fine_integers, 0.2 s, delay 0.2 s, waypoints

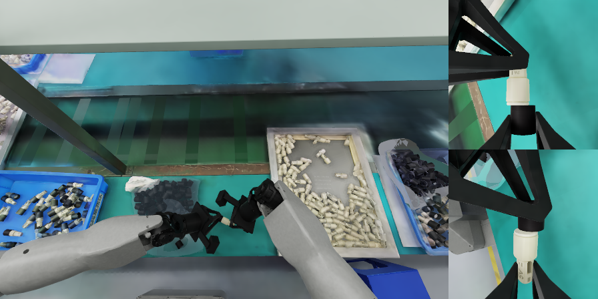R 478 -278 96, -24 48 -84, 86 -30 -42, 13. L 498 -223 95, 23 -68 -70, -65 43 -63, 22. Camera 398 -261 806, 45 1 -89, -1 -100 -2
47755,-27794,9612,-21660,-13991,-799,1261,49825,-22271,9534,11357,-26008,11979,2205

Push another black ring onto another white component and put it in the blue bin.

47746,-27191,9976,-21570,-13975,-897,662,49680,-21401,10760,11220,-26279,11839,1844
